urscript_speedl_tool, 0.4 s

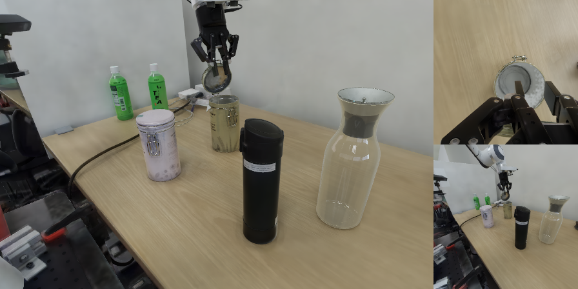R 4 156 731, 15 94 -30, -90 0 -45, 30. Camera 392, -3 46 89, 100 6 0

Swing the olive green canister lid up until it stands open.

speedl(in_tool([-0.038, -0.001, -0.034, 0.00, 0.00, 0.00]), a=5)
rq_move(169)
